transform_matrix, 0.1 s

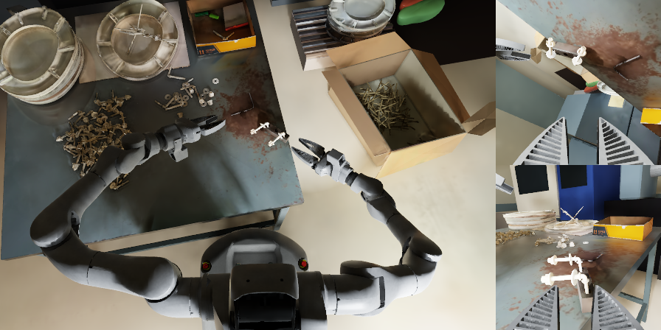R 564 -178 82, 65 73 -23, 74 -67 -5, 41. L 599 133 241, 52 -72 -46, 63 69 -36, 36. Camera 4 30 1389, 34 0 -94, -2 -100 0
right matrix: 0.191 0.737 0.648 0.564 0.138 -0.674 0.726 -0.178 0.972 -0.049 -0.231 0.082; gripper: 0.041
left matrix: -0.577 0.628 0.522 0.599 0.102 0.690 -0.717 0.133 -0.810 -0.360 -0.462 0.241; gripper: 0.036

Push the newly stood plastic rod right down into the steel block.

done
